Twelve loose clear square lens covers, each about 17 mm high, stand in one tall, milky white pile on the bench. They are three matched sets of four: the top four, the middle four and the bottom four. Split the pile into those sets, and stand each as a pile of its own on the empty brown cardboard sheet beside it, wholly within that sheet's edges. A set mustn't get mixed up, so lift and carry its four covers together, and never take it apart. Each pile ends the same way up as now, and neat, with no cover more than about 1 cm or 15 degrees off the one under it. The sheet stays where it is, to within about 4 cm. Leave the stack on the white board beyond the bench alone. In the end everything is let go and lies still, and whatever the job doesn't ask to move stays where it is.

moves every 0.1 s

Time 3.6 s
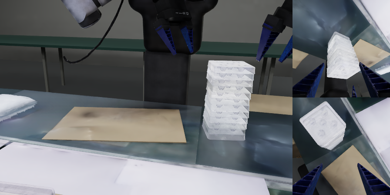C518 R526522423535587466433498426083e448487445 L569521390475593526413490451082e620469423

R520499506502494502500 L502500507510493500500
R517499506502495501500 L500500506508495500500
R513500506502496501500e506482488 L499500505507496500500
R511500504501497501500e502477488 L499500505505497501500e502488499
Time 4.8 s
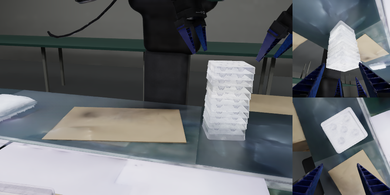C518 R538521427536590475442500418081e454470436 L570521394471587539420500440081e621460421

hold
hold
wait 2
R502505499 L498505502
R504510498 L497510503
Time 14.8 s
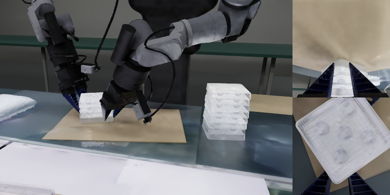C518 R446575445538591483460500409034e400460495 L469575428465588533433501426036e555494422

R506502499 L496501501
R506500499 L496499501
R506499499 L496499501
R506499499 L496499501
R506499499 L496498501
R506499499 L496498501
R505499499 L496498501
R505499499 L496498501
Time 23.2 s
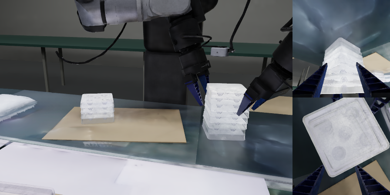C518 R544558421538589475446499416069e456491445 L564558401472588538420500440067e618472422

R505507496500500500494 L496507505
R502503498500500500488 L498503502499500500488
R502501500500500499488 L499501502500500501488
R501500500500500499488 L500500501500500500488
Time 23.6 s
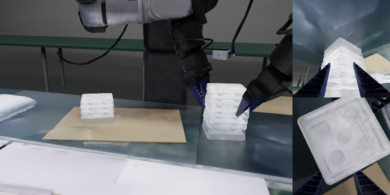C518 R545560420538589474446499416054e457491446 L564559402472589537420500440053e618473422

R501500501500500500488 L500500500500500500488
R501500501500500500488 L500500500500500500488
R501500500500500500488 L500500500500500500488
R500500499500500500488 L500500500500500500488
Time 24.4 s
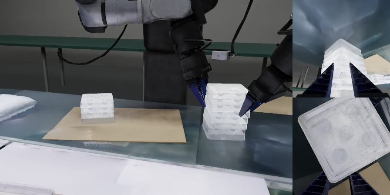C518 R545560421538589476446500416038e457491446 L564560401473589537420500440037e618473422

R502499498499501500494 L498500502500501501494
R502497498499501500504 L498498502500501501504
R502495498 L498497502
R502491498 L498492502
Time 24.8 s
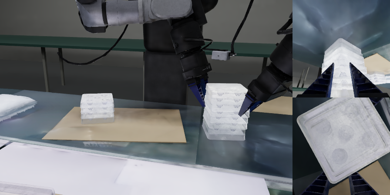C518 R544559421537589475446500416036e457491445 L564559401473589537420500440037e618472422

R503487497e498490493 L499489501
R503483497e498488492 L498485500
R503481497 L498483501
R503482497 L498484501
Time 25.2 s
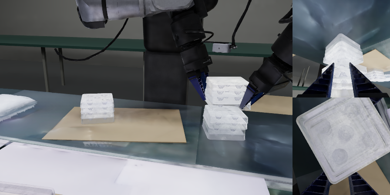C518 R544554421537590475445500416036e457488443 L564553401473589537420500440037e619470422

R503484497 L498487501
R503490497 L498492501
R503494497 L499497501
R503496497 L499499501
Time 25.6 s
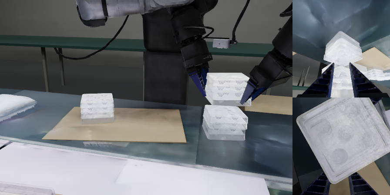C518 R544552421537589475445499416036e457487442 L564551401473589537420500440036e620468422

R503496497 L498499501
R503496497 L498499501
R503496497 L499499501
R503497497 L499499501
R503497497 L499499501
R503497497 L499499501
R503497497 L499499501
R503497497 L499499501
R503497497 L499499501
R503497497 L499499501
R499497498 L494499501
R495497498 L490499502
R484497498 L479500502
R475497498 L470500502
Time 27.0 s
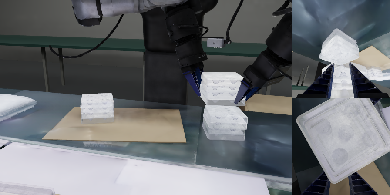C518 R538551421537589475446499416035e451486444 L558551401473589537420500440036e618469421

R469497498 L465500502
R469497499 L464500503
R471498499 L466500503
R471499498 L466501502
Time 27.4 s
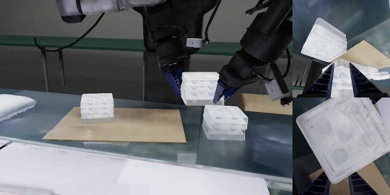C518 R526552422537590475446499416035e439484447 L546551402473589537420500440036e611472417

R469499498 L464502502
R470499498 L465502502
R471503498499499498500e472499522 L466506502
R471507497e474500525 L465510501
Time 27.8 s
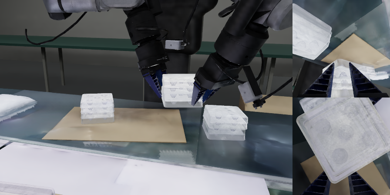C518 R510554422538589476447499415035e425482456 L530553402473589537420500440036e600477413

R474508498 L468510502e474516497
R475510498 L469513501500499501500e474516498
R474514498 L468517502
R475516498 L469518502
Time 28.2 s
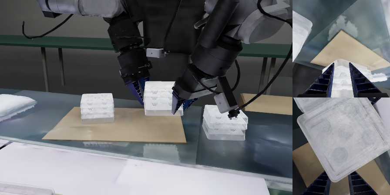C518 R498560422538589475447500415035e417480465 L518560402472589537420500440036e589482412

R476517499 L470518502
R477518498 L470519502
R479516499 L473518502
R490508498 L484509501
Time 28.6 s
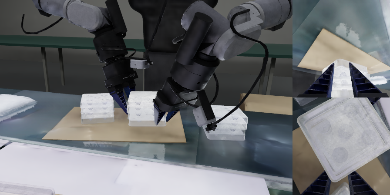C518 R488567422538589475446500416034e412479472 L508567402472589537420500440036e578486412

R494507498 L488508501
R493509498 L487511501
R492510499e499505508 L486512502
R495508498e500506506 L489509501
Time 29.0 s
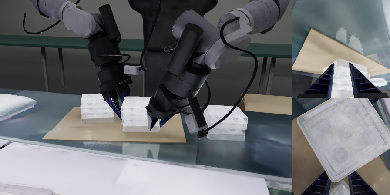C518 R483571423538589476447500415034e411479474 L504571403472589537420500440035e572487413

R499504497 L492505501
R500503497 L494505501
R501503498 L494505501
R502503498 L495505501
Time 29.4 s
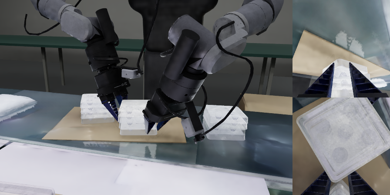C518 R482574422538589475446500416034e411480475 L502573402472589537420500439035e569488414

R503503498 L496505501
R503503498 L496505501
R503503498 L497504502
R504502498 L498504501
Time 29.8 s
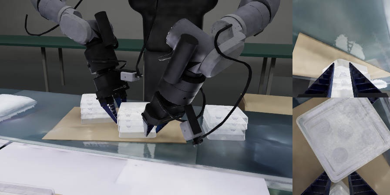C518 R481575422538589475446500416034e412481475 L502575402472589537420500439035e567489414

R505501498 L498502502
R505499499 L497501502
R505499499 L497500502
R505499499 L497500502
R505499499 L497500502
R505498499 L497500502
R505498499 L497500502
R505499499 L497500502
R505499499 L497500502
R505498499 L497500502
R505498499 L497500502
R505499499 L497500502
R505499499 L497500502
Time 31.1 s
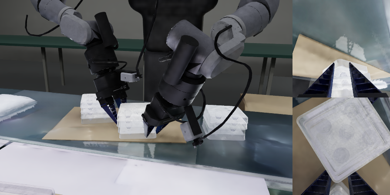C518 R481576422538589475446500416034e412481475 L502576402472589537420500439035e567489415

R504498500500500499514 L498500501501500500508
R503498500 L498500501
R502498502500499499496 L501499498500500500514
R500497504500499499491 L504498495
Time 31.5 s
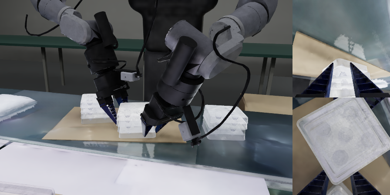C518 R481575422539589475446499416040e411481476 L501575403472588538420500440044e566489415

R499496504 L505496494
R498495504500500500505 L505495494499500500494
R496487505500500500520 L505486492499500500508
R494479506501500500518 L507479491500500499511
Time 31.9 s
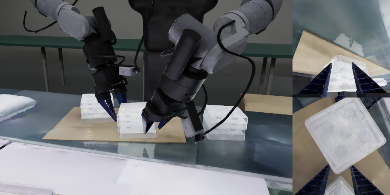C518 R480571423539589475446499416052e409477477 L503571402472588538420500440051e569487413

R496467504501499500517 L506466492500502499517
R499458503500497500510 L505458494499503500510
R508460502499497499509 L511460493499504500509
R516466502499497498505 L520466495499504500505
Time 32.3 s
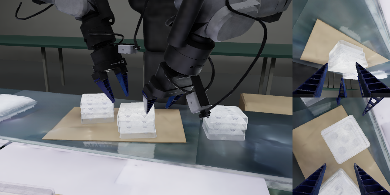C518 R481555424541588476449500414068e406469477 L506555400474588539417500444067e575481410

R524481503499498497507 L529481494499502499507
R528493502498499497505e507516495 L535493494499501499505
R529498505499498497500e509520496 L536499495499501499500
R529500505499499496500 L536500495e525502506
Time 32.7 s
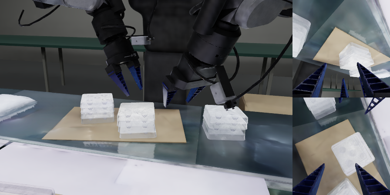C518 R492551424545585473451499413073e409473474 L519552398475589538416500446072e587478410

R529502504499499496500 L536501495e524503507
R530503506499499496500 L537502494499500499500
R519503506 L525501495
R519503507500499498505 L525501497500500499505
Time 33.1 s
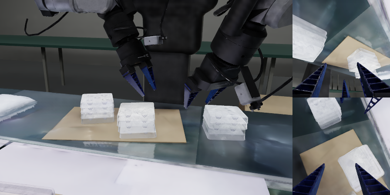C518 R503552425549582471451499413074e413480472 L531552397476589538415500447073e596478412

R525503505499499497505 L532501496500501499505
R530503506500499496500 L539502494
R518503505 L524501496
R517504504500500498500 L525501496499500499500
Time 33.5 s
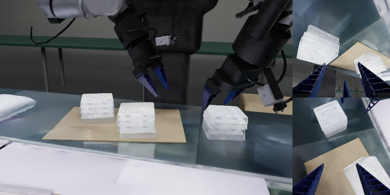C518 R512552425553579470452499412078e418486470 L543552396477590538414500448076e602477414

R524504504499500497500 L532501495
R528504507499499497500 L538502494
R517504505 L525501496
R515504505501499498500e511514503 L522501496500500499500
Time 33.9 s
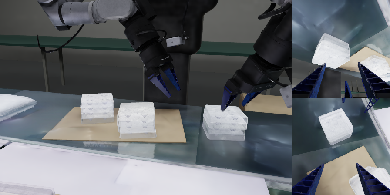C518 R522552426556577469453499412078e423492469 L554553395477590538414500449076e608475416

R516503504e511514503 L522501496
R515502503500500498500 L523501495
R512502502 L518501496
R510503504500500499500 L516500496499499499500
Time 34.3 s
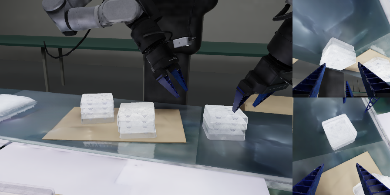C518 R527553426558575468453499412078e427496469 L560553394478590538413500450076e611474417

R508503504 L514500497
R506503504 L510500497
R505502503 L508501497
R505502503500500499500 L509501497
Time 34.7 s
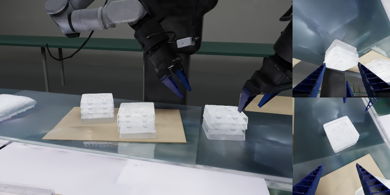C518 R530553426559574468453499412078e429498469 L564553394478590537413500450076e612473418

R504502503 L509500497
R504503504 L509500497
R505502503 L509500497500500499500e502493499
R502503503 L507500497e501494498
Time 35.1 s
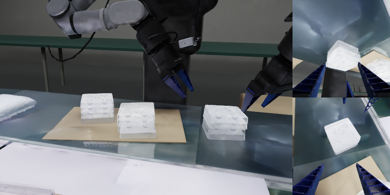C518 R532553427560573467453499412078e430499469 L566553394478590538413500450076e613472418

R500502502 L505500496
R500502502 L503500497
R500502502 L503500497
R500502502 L503500497
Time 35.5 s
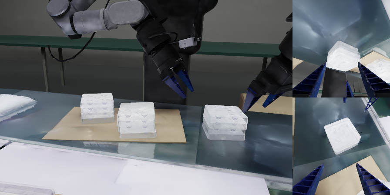C518 R532553427559573467453499412078e430499469 L567553393479590537413500450076e613472418

R500501502 L503501499
L502501499
hold
hold
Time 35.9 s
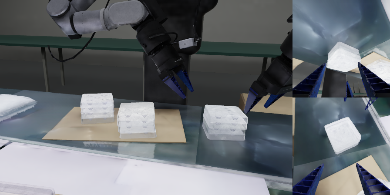C518 R532553427559574468453499412078e431499469 L567553393479590537414500450076e613472418

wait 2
R503506500 L499506502
R507512499500499499500 L499512504
R511523496 L498522507500499500500
R514530494 L498529508500498500500
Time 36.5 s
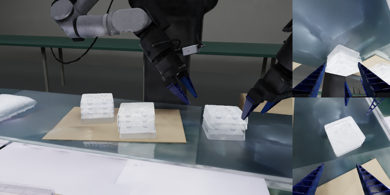C518 R535558426561573468454500411078e433501469 L567558394479591537414500450076e613474419

R511526497501499501500 L498524508
R511525496 L498524508500498500500
R514528493 L497528508
R510524496500499500500 L499523509501498500500
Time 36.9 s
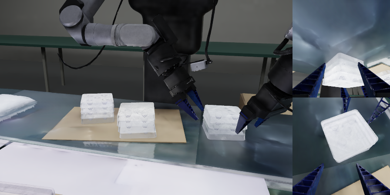C518 R542570424561573470455500411078e441505468 L565570398478590536415500448076e611480421

R507519495500499500494 L496517508500498500494
R508518492500500500494e514507501 L494517508500499500494
R507513492500500500489e512506501 L493513509500500500489
R503508494500501500492 L496508505500500500492
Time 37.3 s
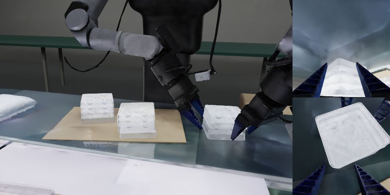C518 R545576423561573471456501410069e445507468 L564576401478591536416500446068e611483422

R501503496500501500488 L498503503500500500488
R500501498500500500488 L500501501500500500488
R499500498500500500488 L501500500500500500488
R500499498499500500488 L501500500500500500488
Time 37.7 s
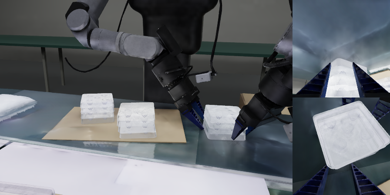C518 R545577422561573470456501410051e446507468 L563576401478591536415500447049e611483422

R500499498499500500488 L500500500500499500488
R500500499500500500488 L500500500500499500488
R500500499500500500488 L500500500500500501488
R500499498499500500490 L498500500500500501491
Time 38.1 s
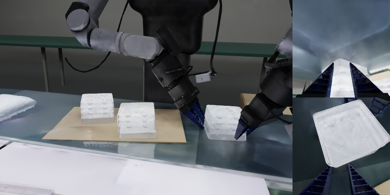C518 R545577422561573471456501410038e446507468 L564576401478591536415500447038e611483422

R500499498499500500493 L498500501500500500492
R500499499499500500494 L497500502500500500494
R500499499500500500494 L497500502500500501494
R500499498500500500495 L497500502501501501504
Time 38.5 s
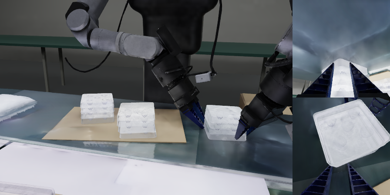C518 R545577422561574471456501410036e446507468 L564576401478591535416500446037e611483422

R501498498499500500505 L498499502
R501496498 L498497502
R501492499 L498493502
R501487498 L498489502
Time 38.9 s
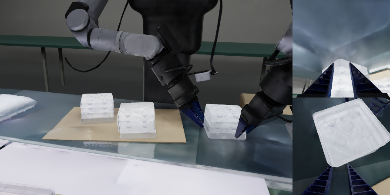C518 R545576422560574471456500410035e445507468 L564575401478591536416501446036e611482422

R502483497 L497485501
R502481497 L498483501
R502482497 L498484501
R502484497 L498486501
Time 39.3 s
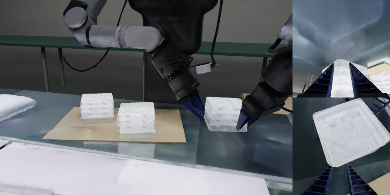C518 R545570422560574471456500410034e444506467 L564569401478591536416501446036e614479422

R502490497 L498492501
R502495497 L497497501
R501497497 L497499502
R501497497 L497499501
R502496497 L497499501
R502497498 L498499502
R502497498 L498499502
R502497498 L498499502
R502497498 L498499502
R502497498 L498499502
R502497498 L498499502
R502497498 L498499502
R502497498 L498499502
R498495500 L495497504
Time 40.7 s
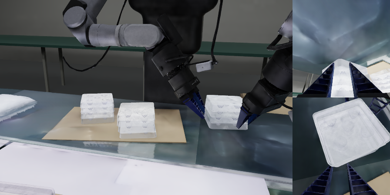C518 R544569422560574470456500410034e443505467 L564568401478591536416501446036e614478422

R495493502 L491495506
R487488508 L482490512
R479484512 L475486516
R476482514 L472483519500501501500
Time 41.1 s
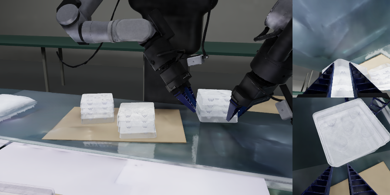C518 R538565426560574470456500410034e437504469 L558565405478591536416501446036e615477422

R476481515 L472483519
R477481515 L472484519
R476483515 L472485519
R475484516 L470486520
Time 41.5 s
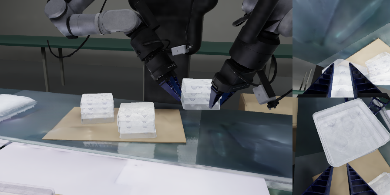C518 R526558434560574470456500410033e425498477 L546557413478591535416501445036e614476421

R475485516500499499500 L471487520500501501500
R474487516 L470489521e491509498
R473489516e476482527 L469491521e488511498
R474491517e478482528 L470492521
